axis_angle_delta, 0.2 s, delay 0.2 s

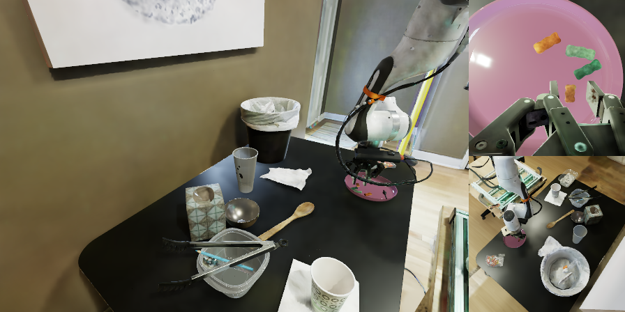R 361 -318 29, -1 2 -100, 91 42 -1, 36. Camera 224 581 567, 60 -65 -47, -75 -66 -3

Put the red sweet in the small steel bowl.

position: 0.5 -0.9 -1.1; rotation: -0.68 -0.58 0.44 1.2; gripper: 3.6
